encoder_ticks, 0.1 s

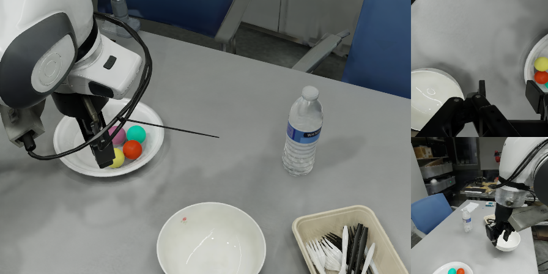R joints -1 -6 17 -145 3 147 41, 469 132 223, 13 4 -99, 45 89 10, 53. Camera 105 -353 835, 56 43 -71, 61 -79 0
2037,1978,2239,400,2088,3716,2510,53

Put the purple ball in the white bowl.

2061,2212,2254,602,1954,3698,2790,52
